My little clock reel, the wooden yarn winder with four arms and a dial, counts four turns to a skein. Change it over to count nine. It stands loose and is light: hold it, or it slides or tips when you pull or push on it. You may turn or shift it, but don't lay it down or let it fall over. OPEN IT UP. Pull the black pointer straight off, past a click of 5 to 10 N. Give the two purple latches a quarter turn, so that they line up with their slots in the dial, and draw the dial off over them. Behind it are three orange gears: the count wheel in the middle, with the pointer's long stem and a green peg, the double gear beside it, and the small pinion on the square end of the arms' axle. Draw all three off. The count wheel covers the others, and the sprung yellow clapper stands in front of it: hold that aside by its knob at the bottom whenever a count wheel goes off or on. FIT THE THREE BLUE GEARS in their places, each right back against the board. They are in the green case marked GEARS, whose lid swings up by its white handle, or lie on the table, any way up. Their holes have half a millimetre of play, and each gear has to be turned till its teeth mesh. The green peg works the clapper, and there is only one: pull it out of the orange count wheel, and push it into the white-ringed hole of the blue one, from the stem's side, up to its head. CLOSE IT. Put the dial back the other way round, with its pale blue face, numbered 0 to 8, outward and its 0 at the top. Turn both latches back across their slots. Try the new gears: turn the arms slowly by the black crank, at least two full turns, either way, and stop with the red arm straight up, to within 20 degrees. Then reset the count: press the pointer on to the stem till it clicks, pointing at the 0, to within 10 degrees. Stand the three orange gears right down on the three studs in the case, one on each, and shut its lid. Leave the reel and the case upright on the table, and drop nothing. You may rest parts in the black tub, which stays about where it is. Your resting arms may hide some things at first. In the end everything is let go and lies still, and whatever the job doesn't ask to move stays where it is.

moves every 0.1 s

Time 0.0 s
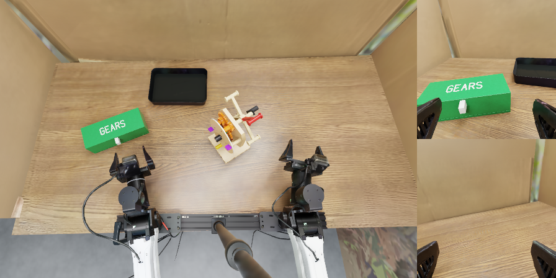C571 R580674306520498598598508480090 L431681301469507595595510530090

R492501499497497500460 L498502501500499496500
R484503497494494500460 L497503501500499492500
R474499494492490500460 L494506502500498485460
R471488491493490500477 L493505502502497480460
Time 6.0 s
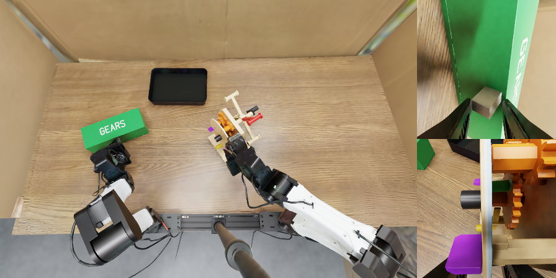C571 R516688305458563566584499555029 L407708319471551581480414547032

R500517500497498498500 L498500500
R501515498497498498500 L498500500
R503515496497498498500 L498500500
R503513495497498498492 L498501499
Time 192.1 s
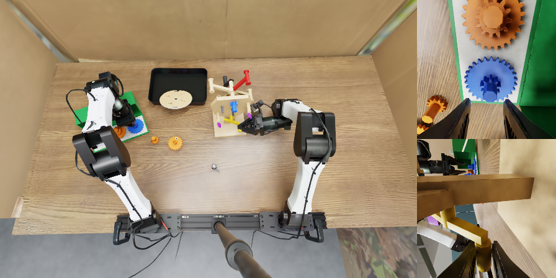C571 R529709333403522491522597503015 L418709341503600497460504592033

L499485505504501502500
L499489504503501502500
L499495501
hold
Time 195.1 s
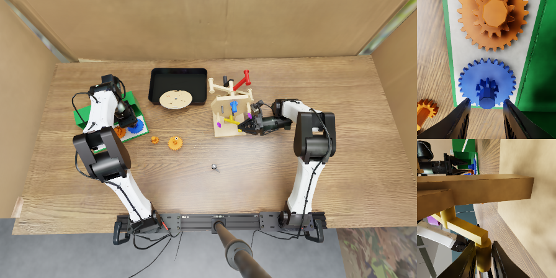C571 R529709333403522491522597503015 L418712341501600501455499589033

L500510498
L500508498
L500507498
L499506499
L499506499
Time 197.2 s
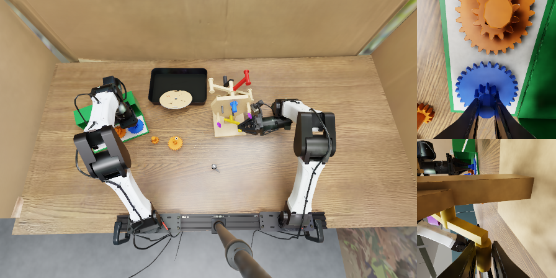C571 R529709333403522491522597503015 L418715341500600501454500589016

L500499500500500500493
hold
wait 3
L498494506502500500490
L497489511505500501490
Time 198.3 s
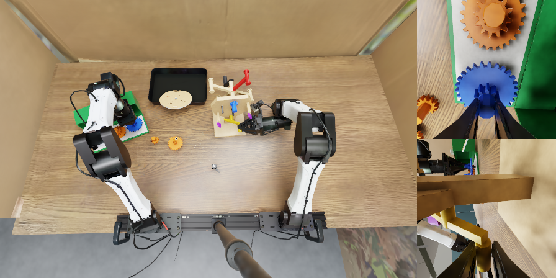C571 R529709333403522491522597503015 L418709342501600500454501589016

L510468501504508504490
L520469493502514506490
L528468492504520509490
L529468491506523511490
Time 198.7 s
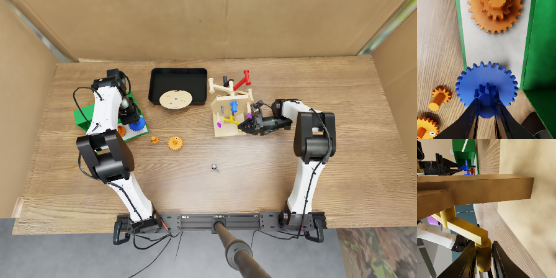C571 R529709333403522491522597503015 L425704340496600499466500594016

L526473491507524512490
L523477492508524512490
L521480491508524513490
L520480490508524513490
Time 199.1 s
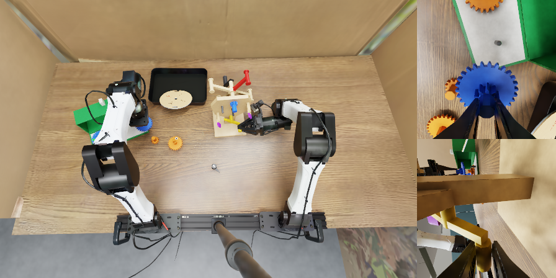C571 R529709333403522491522597503015 L434700338486599507490491599016

L519480491509523514490
L518480491510523514490
L518480491510523514490
L517480490510523515490
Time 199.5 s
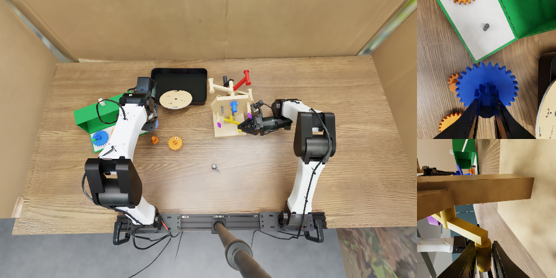C571 R529709333403522491522597503015 L440697336479596519511483598016

L517481491511522515490
L517482491511522516490
L516482491511521516490
L516482490511520516490
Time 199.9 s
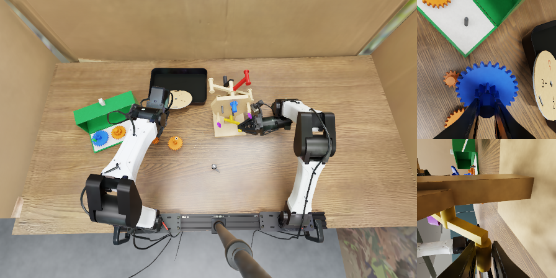C571 R529709333403522491522597503015 L449694334472589537539475589016

L515482490512519516490
L515482490513519517490
L516482490514519517490
L516482490514518518490
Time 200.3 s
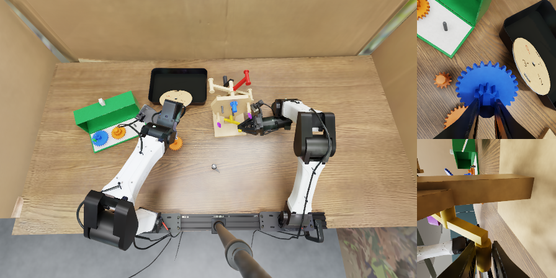C571 R529709333403522491522597503015 L456691332470578555559470575016

L516482490514517518490
L516483489514516518490
L517483489515515518490
L517483488516514518490
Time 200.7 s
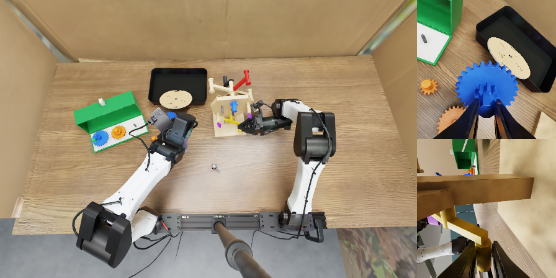C571 R529709333403522491522597503015 L465688330472563572576469557016

L518482488516512519490
L518482487516511519490
L520482487518510519490
L520482486518509519490
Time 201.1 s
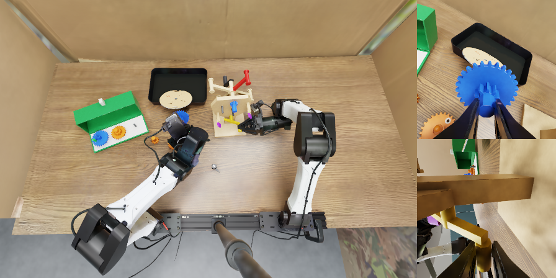C571 R529709333403522491522597503015 L476684329477543587587470538016

L522483484517508520490
L524483484517507521490
L527487484515505521490
L528495484512503522490
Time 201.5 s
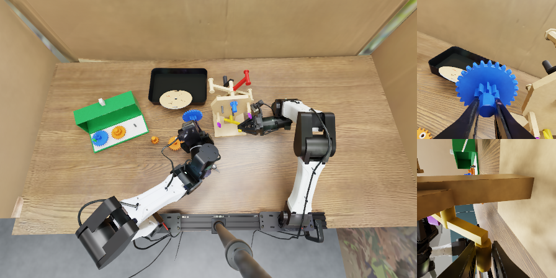C571 R529709333403522491522597503015 L489676326483519597593472522016

L523499485509502521490
L524501486506502520490
L527503487504502518490
L532503488504503516490
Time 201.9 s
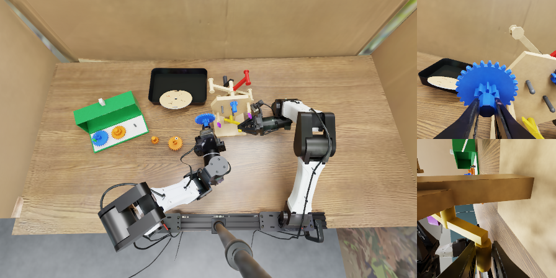C571 R529709333403522491522597503015 L499677322486507599597483515016

L524498492503502512490
L523496495502502510490
L521493497503502506490
L523495497503503504490
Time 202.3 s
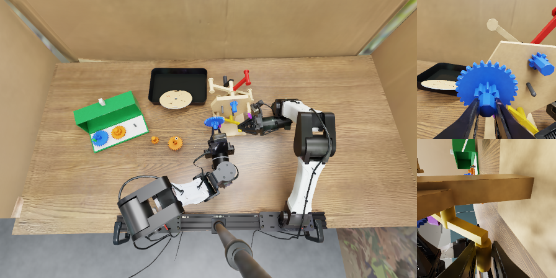C571 R529709333403522491522597503015 L507679321488503599599492513016

L519496497502502504490
L517495497502502503490
L514494498502502501490
L511494501
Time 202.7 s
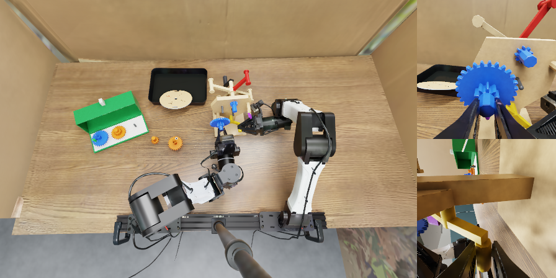C571 R529709333403522491522597503015 L511680320489502599599496511016

L509493503
L508492505502502499490
L508493507502502499490
L507493506502503500490
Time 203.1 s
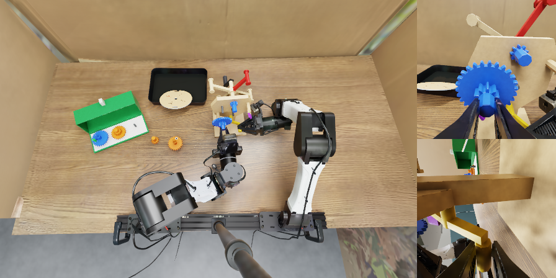C571 R529709333403522491522597503015 L513680321489502599599497511016

L505493504502502499490
L504491504502502499490
L504492503502502498490
L503491503502502498490
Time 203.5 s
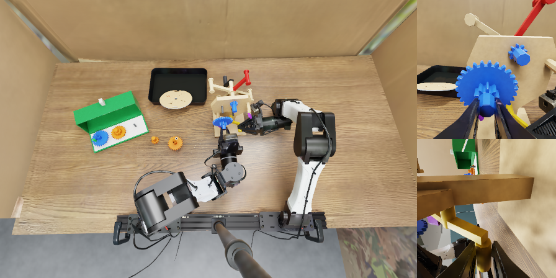C571 R529709333403522491522597503015 L514680322489502599599498511016

L503492503502502498490
L503493503
L503494502
L502496501
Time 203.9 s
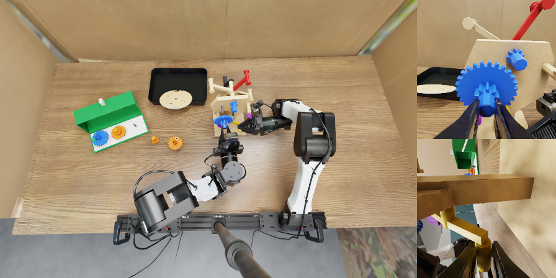C571 R529709333403522491522597503015 L515679323490501600599497510016

L500497500
L500497500
L499498500
L499498500
L499498499
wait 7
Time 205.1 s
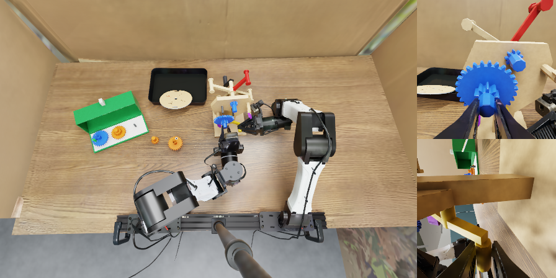C571 R529709333403522491522597503015 L515679323491501600600496509016

hold
hold
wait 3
L499501504
L498502507
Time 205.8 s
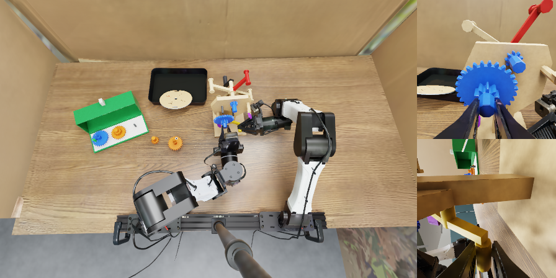C571 R529709333403522491522597503015 L514678323491500600599496509016

L498502508
L499502510
L501502511
L503501511
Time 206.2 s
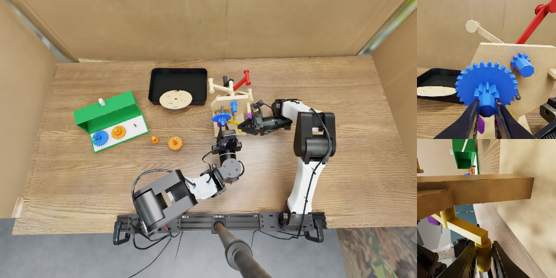C571 R529709333403522491522597503015 L513678325489500599599496511016

L504501512
L505503509
L505505506
L505506504
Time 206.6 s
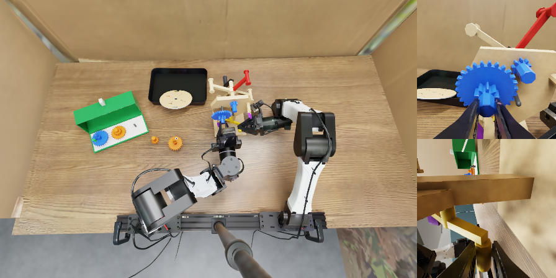C571 R529709333403522491522597503015 L513677326489500599599495511016

L505506504
L505506504
L504506504
L503506504
L502507503
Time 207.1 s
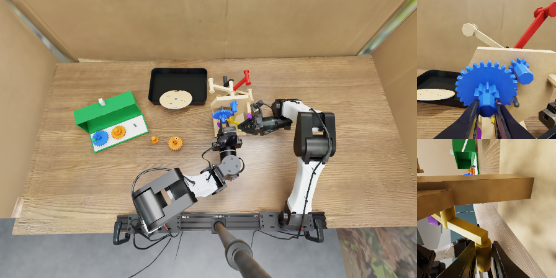C571 R529709333403522491522597503015 L514678327490500600599495510016

L502506502
L501503501
hold
hold
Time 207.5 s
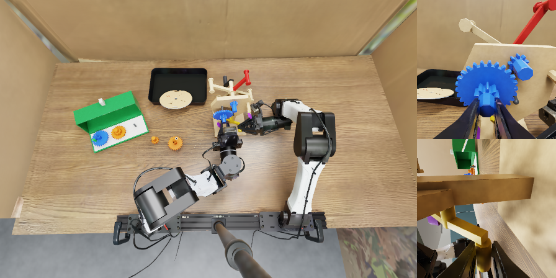C571 R529709333403522491522597503015 L514679327491500600599496509016

hold
L500500503500500499490
L499500506
L499500506500500498490
L500500506
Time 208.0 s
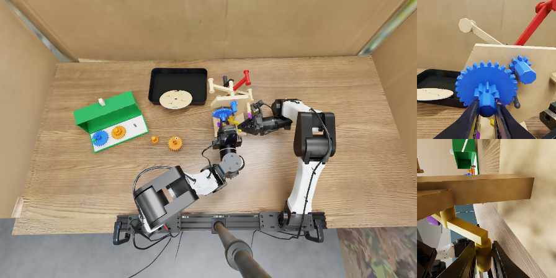C571 R529709333403522491522597503015 L514679329491501600599495509016

L500500507
L499501507
L499501507
L499501507
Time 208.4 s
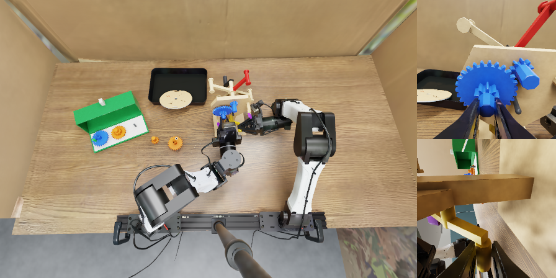C571 R529709333403522491522597503015 L514679331491501600599494509016

L499500506
L499500507
L499501507
L499501507
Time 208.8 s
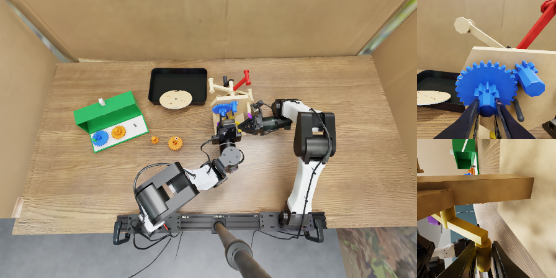C571 R529709333403522491522597503015 L513679334491501600599494509016

L499501507
L499500507
L499501506
L499501504
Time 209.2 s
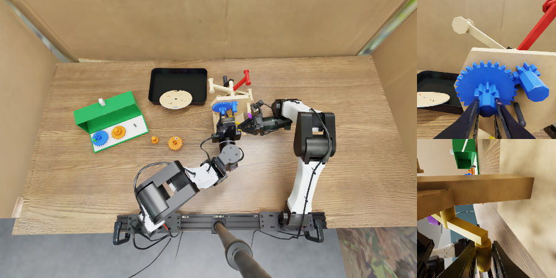C571 R529709333403522491522597503015 L513679335491501600599494509016

L499501504
L500500500
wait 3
L500500500500500500517
L500500500500500500516
L500500500500500500512
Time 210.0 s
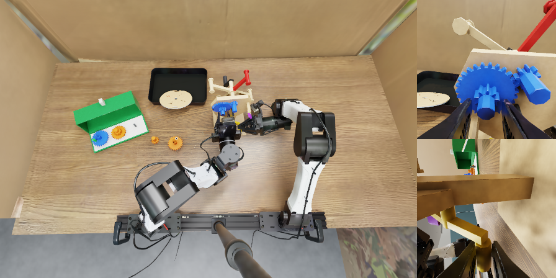C571 R529709333403522491522597503015 L513678336491501600599494509031

hold
L501501491
L502501483
L499502471499500501506
L497503459497501503506
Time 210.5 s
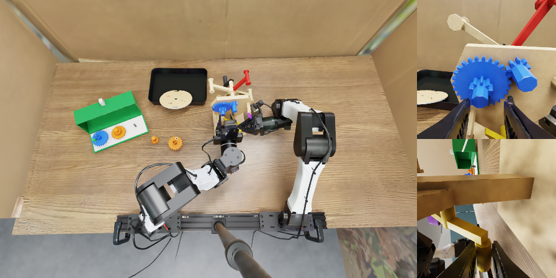C571 R529709333403522491522597503015 L515680332493502600600496507036

L481504461492501505500
L467500469488501506500
L459498479485499502500
L461498486484500498500
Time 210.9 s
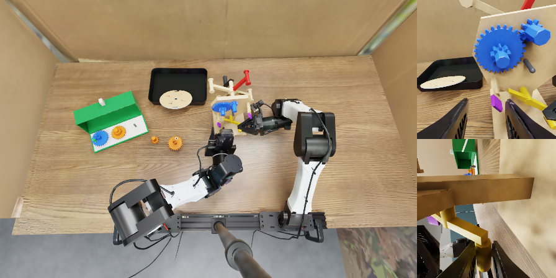C571 R529709333403522491522597503015 L507684322493520598599515504037

L463500492483499493500
L466503495481498491500
L473502497481497489500
L481496500483496486500
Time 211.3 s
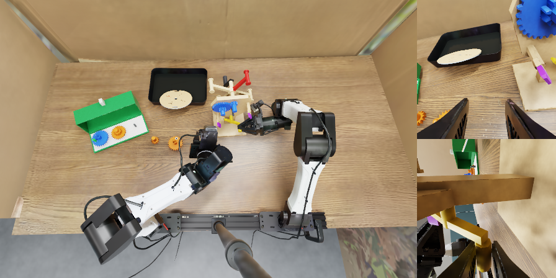C571 R529709333403522491522597503015 L494689320488544589598521503037

L484493502484495484500
L484495501483494485500
L485496501483492485500
L486497502483492485500
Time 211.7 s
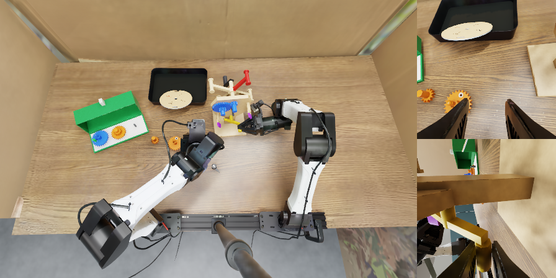C571 R529709333403522491522597503015 L484691320485567572599514508037

L487498503484491486500
L487502502483491487500
L489506501482490488500
L488507502482489488500
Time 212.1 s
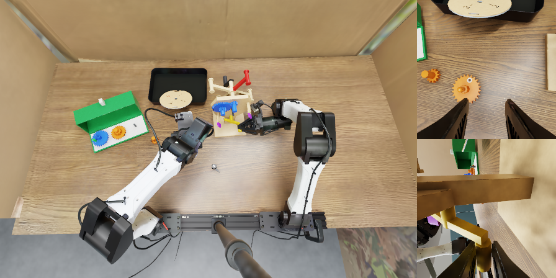C571 R529709333403522491522597503015 L478692320484582556598508517037

L489507503484489488500
L489507503484488488500
L489508502484488488500
L489508502484487489500
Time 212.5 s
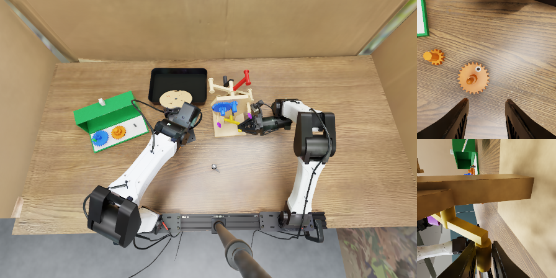C571 R529709333403522491522597503015 L471695320487594532595503532037

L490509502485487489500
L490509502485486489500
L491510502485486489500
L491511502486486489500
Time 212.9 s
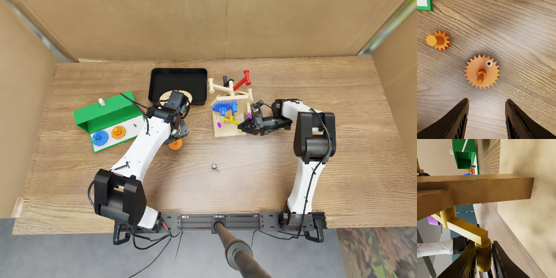C571 R529709333403522491522597503015 L466699321493599511588501547037

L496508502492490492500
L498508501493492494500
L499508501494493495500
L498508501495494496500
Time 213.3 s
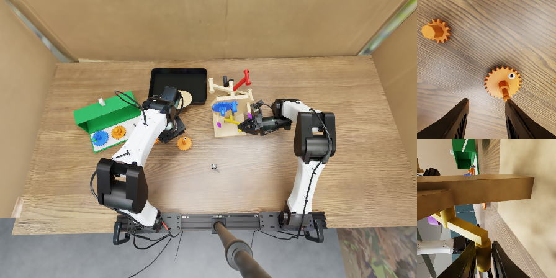C571 R529709333403522491522597503015 L465702321499600502584500554037

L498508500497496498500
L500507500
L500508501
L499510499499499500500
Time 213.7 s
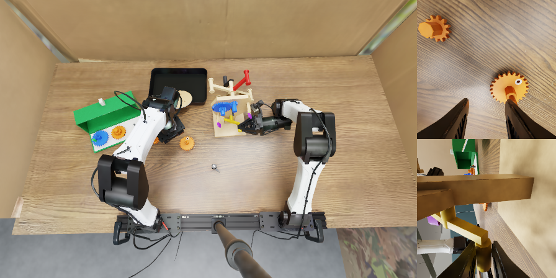C571 R529709333403522491522597503015 L465704321500600499582500557037

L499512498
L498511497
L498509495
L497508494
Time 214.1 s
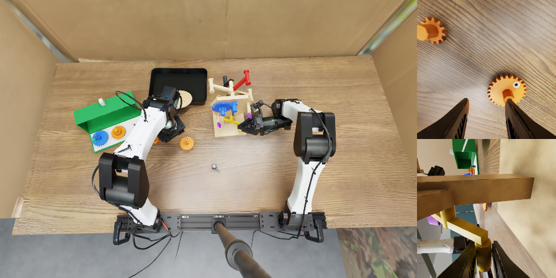C571 R529709333403522491522597503015 L465705322501600500582499557037

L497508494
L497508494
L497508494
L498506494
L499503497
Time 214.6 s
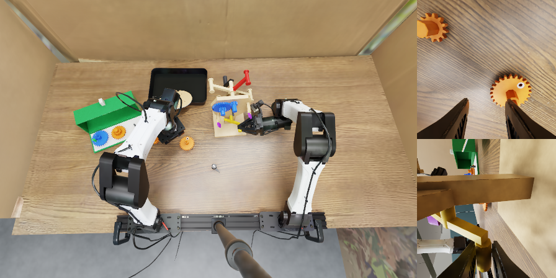C571 R529709333403522491522597503015 L464706321501600498582500557037

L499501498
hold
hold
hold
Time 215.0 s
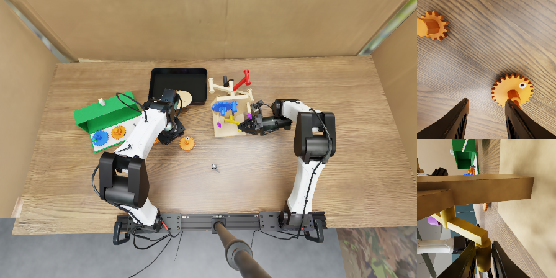C571 R529709333403522491522597503015 L464707321501600498582501557037

hold
L512499500500497500500
L523498500501495500500
L532498500501493500500
L536498501501492500500
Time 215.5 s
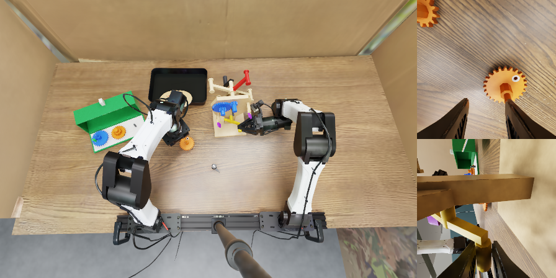C571 R529709333403522491522597503015 L470707319500600497579501561037

L526497504501493500500
L516502507502495499500
L510508508502497499500
L508508506
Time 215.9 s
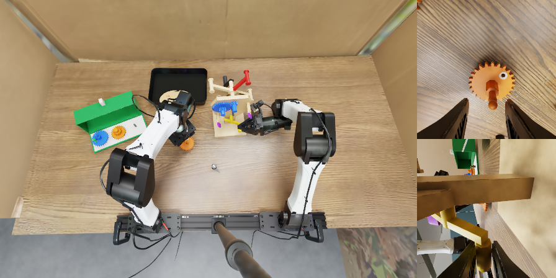C571 R529709333403522491522597503015 L474709321501600499576500565037

L506511501
L505512499
L505514497
L505513496
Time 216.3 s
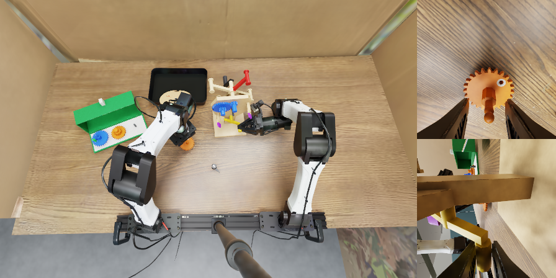C571 R529709333403522491522597503015 L475712322501600499575500566037

L505511496
L505510497
L505511497
L504509497
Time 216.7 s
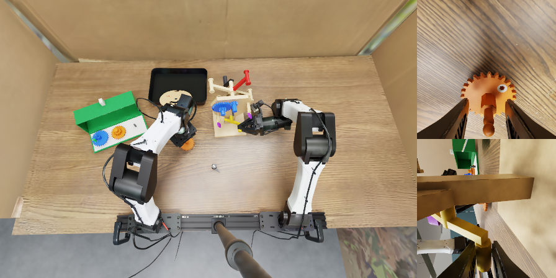C571 R529709333403522491522597503015 L475715321501600499575500566037

L504507496
L504504497
L505503497
L505502497
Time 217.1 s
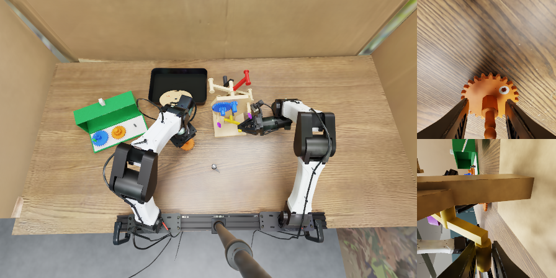C571 R529709333403522491522597503015 L475716321501600499575500566037

L505503497
L503502498
L502501499
hold
